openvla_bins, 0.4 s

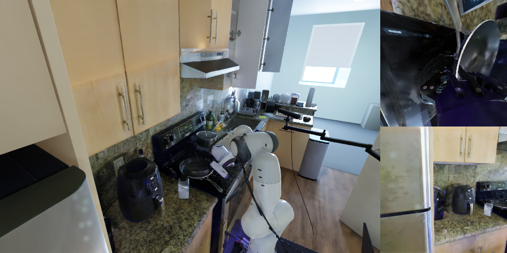R 160 370 1416, -46 66 59, -73 -66 17, 26. Camera 986, 0 -92 -40

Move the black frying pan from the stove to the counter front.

128 128 128 129 128 128 1
